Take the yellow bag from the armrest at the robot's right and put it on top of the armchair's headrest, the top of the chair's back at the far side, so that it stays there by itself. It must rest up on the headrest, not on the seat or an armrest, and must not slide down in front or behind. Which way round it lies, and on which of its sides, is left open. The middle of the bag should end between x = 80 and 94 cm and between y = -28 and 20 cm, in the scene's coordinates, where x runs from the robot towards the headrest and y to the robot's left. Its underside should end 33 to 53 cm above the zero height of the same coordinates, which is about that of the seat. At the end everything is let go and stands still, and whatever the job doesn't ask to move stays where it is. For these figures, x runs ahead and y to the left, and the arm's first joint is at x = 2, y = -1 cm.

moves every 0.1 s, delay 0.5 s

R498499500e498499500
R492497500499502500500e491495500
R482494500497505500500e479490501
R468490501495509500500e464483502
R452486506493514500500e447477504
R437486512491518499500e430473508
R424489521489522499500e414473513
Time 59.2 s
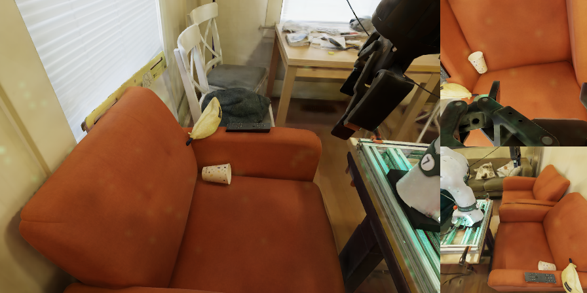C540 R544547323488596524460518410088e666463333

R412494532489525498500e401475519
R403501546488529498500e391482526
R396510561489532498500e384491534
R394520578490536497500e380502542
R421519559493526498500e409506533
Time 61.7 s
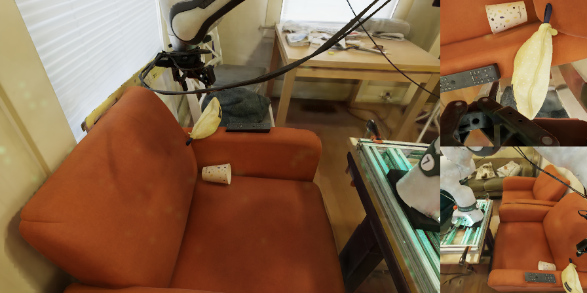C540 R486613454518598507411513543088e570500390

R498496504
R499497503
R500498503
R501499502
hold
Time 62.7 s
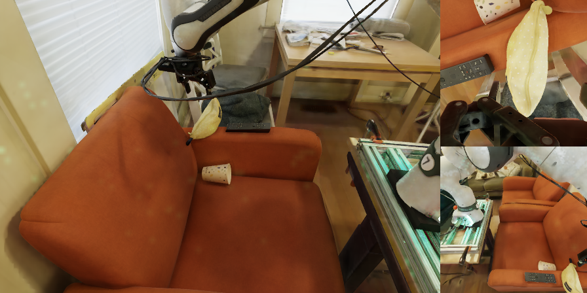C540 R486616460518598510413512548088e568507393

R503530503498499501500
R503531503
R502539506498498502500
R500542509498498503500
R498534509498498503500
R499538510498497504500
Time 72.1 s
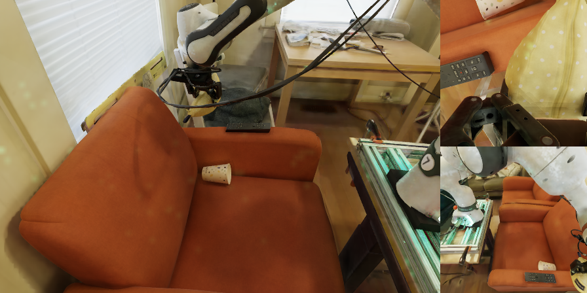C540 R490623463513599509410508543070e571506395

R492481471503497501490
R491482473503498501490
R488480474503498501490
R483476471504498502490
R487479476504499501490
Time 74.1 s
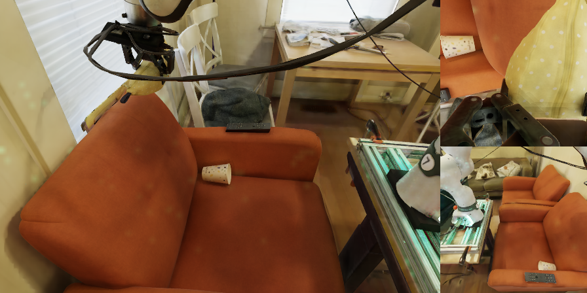C540 R451583422490598515403487521069e569490377

R478488481504500500490
R476496479504500500490
R473503478504500500490
R468508475504499501490
R475508481504500500490
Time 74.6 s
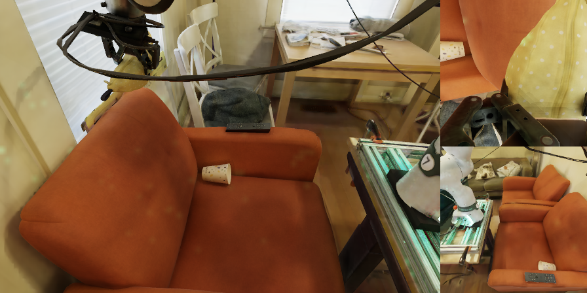C540 R442575412486598517403483517069e566491373

R477517485504501500490
R480526488504502500490
R479532489504502500490
R483527492504502499490
R487526496504502500490
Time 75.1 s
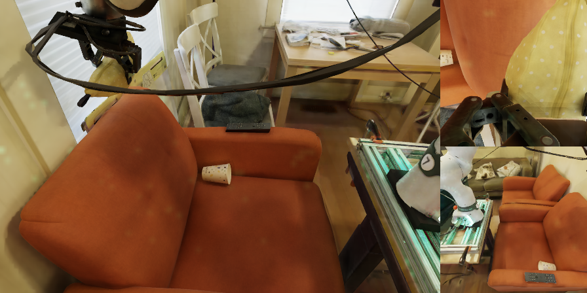C540 R432576402483597518403481513069e561497369

R491523500504502500490
R494521502504502500490
R495517503504502500490
R495514503504502501490
R496511503504502501490
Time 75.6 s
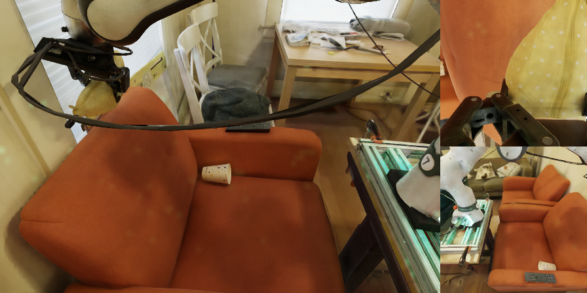C540 R426587396483597517403481512069e556507367

R497509503505502501490
R497507504505501501490
R498505504505501501490
R498505503504501501490
R499506503504502500490
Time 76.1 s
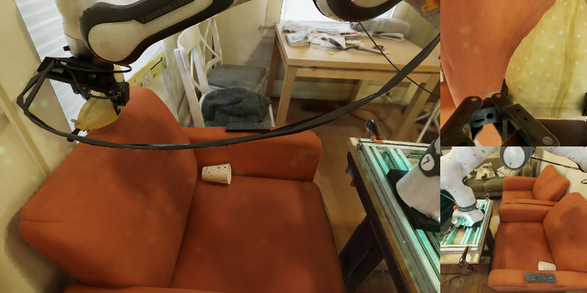C540 R426594396484597517403481513069e554513367

R500506503504502500490
R499504503504502500490
R499501503504501501490
R498499503505501501490
R498499503505501501490
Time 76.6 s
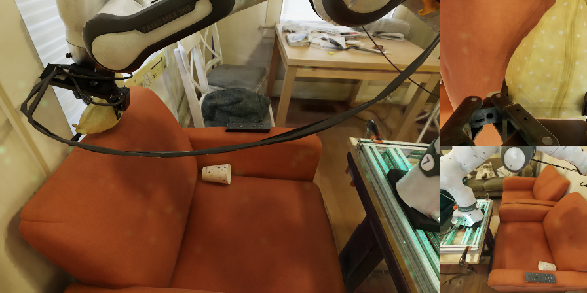C540 R425597396483597517403481513069e554514367

R499500503504501500490
R500500502503501500490
hold
hold
hold
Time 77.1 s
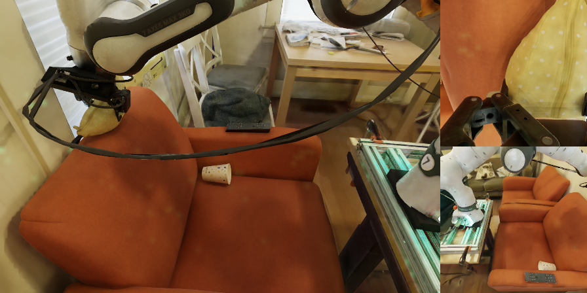C540 R425598396483597518403481513069e554515367

hold
hold
R501499501500500500519
R501499500500500500519
R501500500500500500519
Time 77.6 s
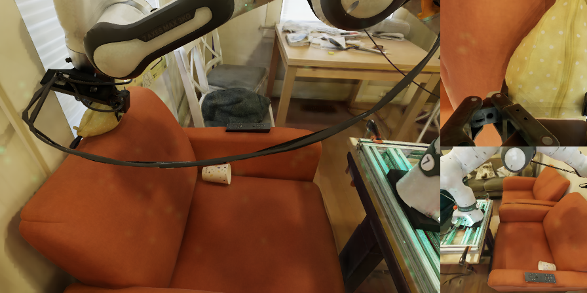C540 R425599396483596520403480513069e553515366

R501500500500500500512
R503501499
R503502499
R503502499
R503502499
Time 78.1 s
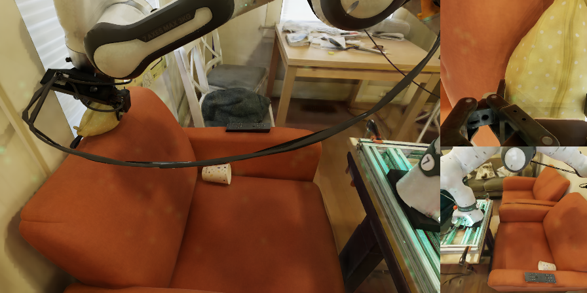C540 R424598397483596521403480513085e553515366

R503502499
R503502499
R503502499
R503502499
R502502499
R502502499
R503496498
R503490497
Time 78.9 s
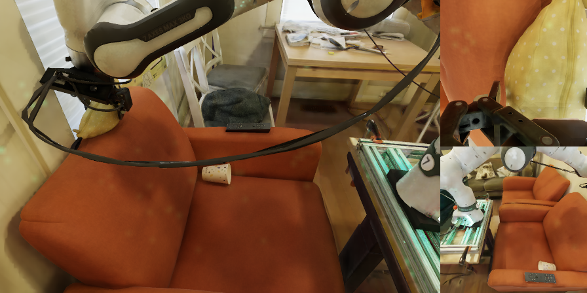C540 R424598397482596521403480513088e553515366

R505477494
R507465491
R510448488
R513436484
R516429481
